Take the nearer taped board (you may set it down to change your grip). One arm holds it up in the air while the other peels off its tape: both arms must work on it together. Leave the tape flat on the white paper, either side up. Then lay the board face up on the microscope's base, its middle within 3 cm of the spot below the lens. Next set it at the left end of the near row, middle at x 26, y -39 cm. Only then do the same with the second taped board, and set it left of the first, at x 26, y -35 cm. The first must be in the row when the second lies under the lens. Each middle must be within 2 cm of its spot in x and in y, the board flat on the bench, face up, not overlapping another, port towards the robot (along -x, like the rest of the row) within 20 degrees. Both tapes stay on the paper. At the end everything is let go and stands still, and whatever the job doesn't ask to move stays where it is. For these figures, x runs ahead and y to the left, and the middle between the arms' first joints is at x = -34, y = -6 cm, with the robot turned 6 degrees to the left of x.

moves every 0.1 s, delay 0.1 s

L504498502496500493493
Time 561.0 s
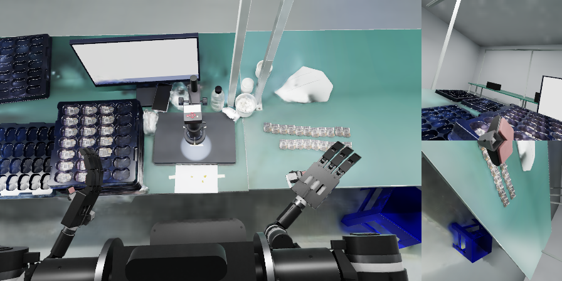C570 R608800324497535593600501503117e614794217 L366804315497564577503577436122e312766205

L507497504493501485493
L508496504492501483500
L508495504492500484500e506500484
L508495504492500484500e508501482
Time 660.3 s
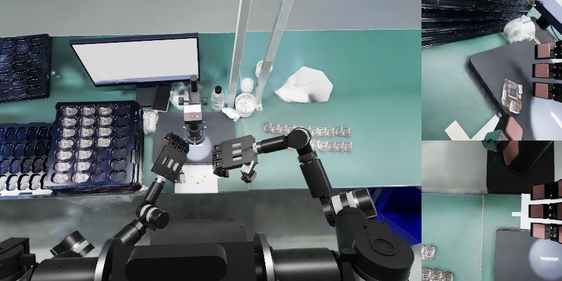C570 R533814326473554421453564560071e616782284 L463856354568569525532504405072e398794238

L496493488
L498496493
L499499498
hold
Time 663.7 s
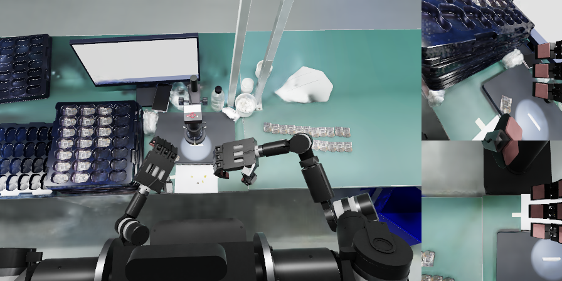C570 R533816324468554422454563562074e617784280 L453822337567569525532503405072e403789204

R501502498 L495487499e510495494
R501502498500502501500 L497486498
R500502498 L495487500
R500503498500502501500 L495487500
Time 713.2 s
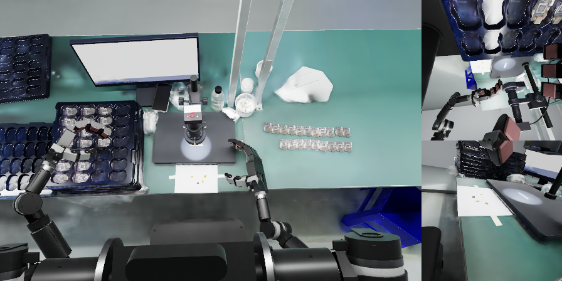C570 R525844337423460551500579562117e611796230 L396785344587460528484423439086e380794230

R499503500
R499503500
R500504500
R500504500
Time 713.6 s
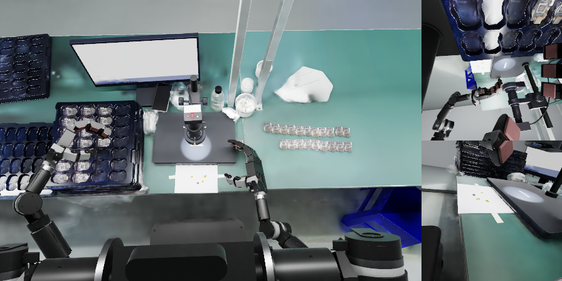C570 R525846337423460550500579562117e611797231 L396785344587460528484423439086e380794230

R500503500
R500503500
R501502500
R502501499
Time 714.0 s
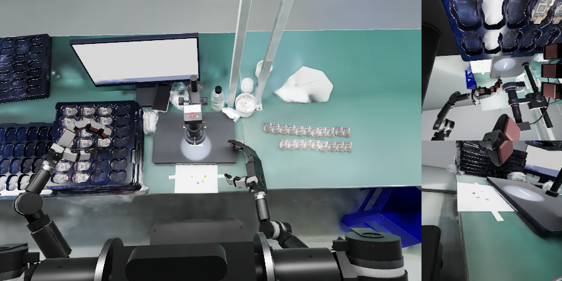C570 R525847337423460550500578562117e610797232 L396785344587460528484423439086e380794230

R502501499
R502501500
R502501500
R503501499
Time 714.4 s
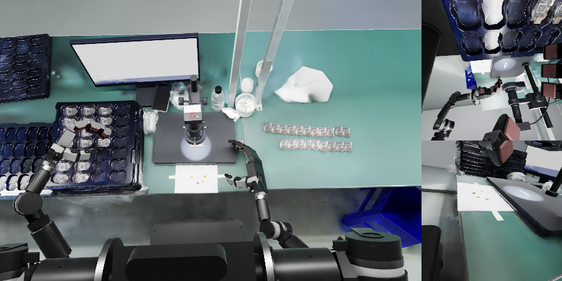C570 R526847337423460550500578562117e611797232 L396785344587460528484423439086e380794230

R503501499
R503501500
R502501500
R502501499
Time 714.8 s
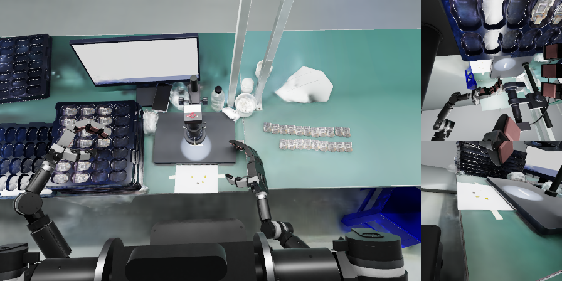C570 R527847337423460550500578562117e612797232 L396785344587460528484423439086e380794230

R503501499
R503501500
R503501500
R503501500
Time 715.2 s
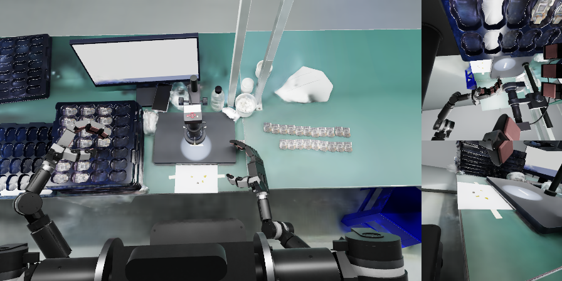C570 R527847337423460550500578562117e612796232 L396785344587460528484423439086e380794230

R502501500
hold
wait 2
R504501499
R507501499
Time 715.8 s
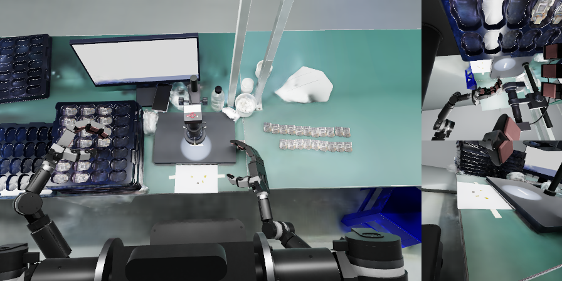C570 R528846337423460550500578562117e613796232 L396785344587460528484423439086e380794230

R506501499
R506501500
R507502500
R507502499
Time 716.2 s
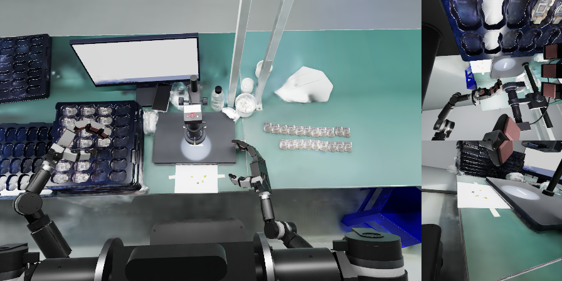C570 R530846337424459550499578562117e615796232 L396785344587460528484423439086e380794230

R507503499
R507503499
R508504499
R508504499
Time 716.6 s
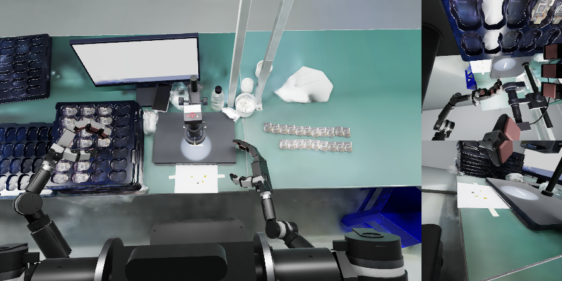C570 R531845337424459550499578562117e616796231 L396785344587460528484423439086e380794230

R509505499
R508505499
R500500500500500500500
R500500500
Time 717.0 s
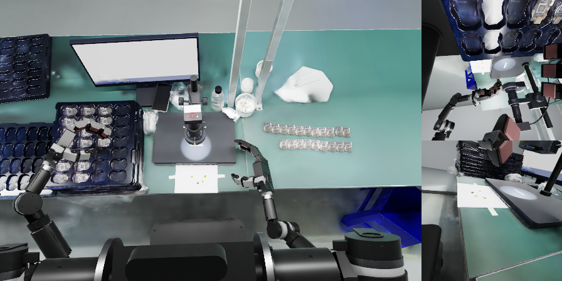C570 R532845337424458550498578562117e617796231 L396785344587460528484423439086e380794230

R499506499
R496502500
R498500500
hold
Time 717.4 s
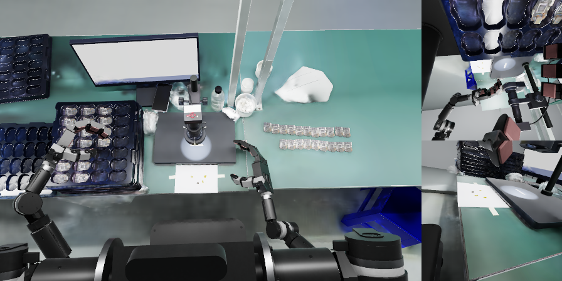C570 R532846337424459550499578562117e616796231 L396785344587460528484423439086e380794230

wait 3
R498500500
R496501501
R494500501
R494499500
R495501500499500497500
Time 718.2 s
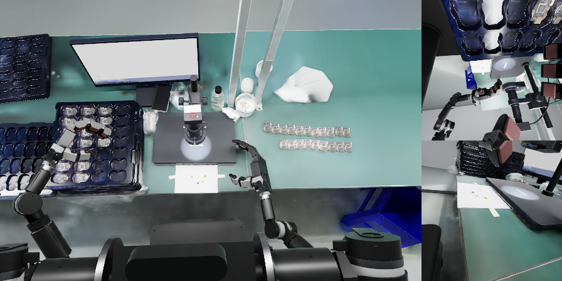C570 R530846337424459550499578562117e615796231 L396785344587460528484423439086e380794230

R495503500499500493500
R495502500499500493500
R496501500499500495500
R497501500500499496500
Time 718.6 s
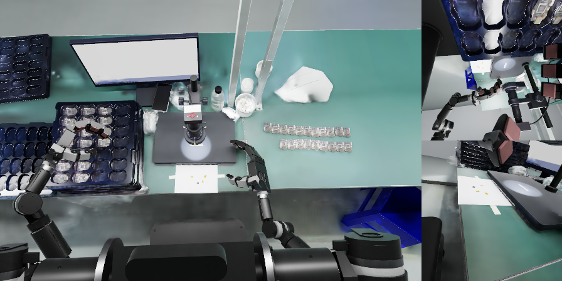C570 R528847337420467550506579562117e613796230 L396785344587460528484423439086e380794230

R497502500500499495500
R497502500500500495500
R497501500500500497500
R497501500499500497500
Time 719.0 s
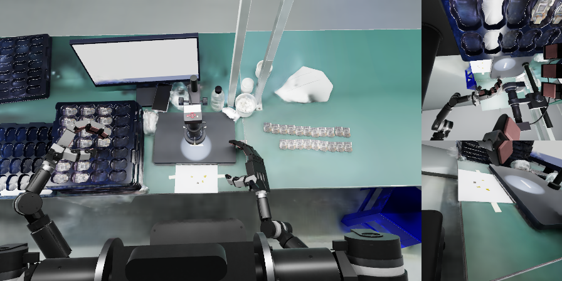C570 R527848337417473549511578562117e611796229 L396785344587460528484423439086e380794230

R498501500499500497500
R498500500500500498500
R498501500500500497500
R498502500500500497500
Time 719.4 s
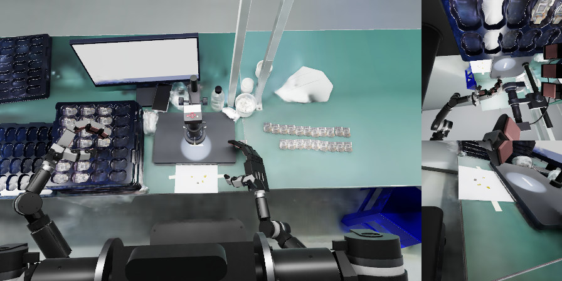C570 R526848337416477549515578561117e610796228 L396785344587460528484423439086e380794230

R498501500500500498500
R498501500500499497500
R498501500500499497500
R498501500499500497500
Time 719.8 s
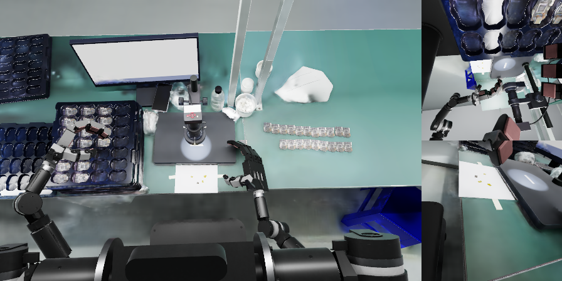C570 R525849337415481549518577562117e609796228 L396785344587460528484423439086e380794230

R498501499499500497500
R498501499500500497500
hold
hold
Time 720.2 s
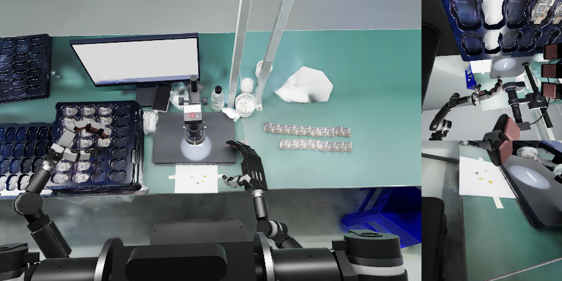C570 R525850337414485549521576561117e607796227 L396785344587460528484423439086e380794230

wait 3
R502501501
R503502501
R503501501
R503501501
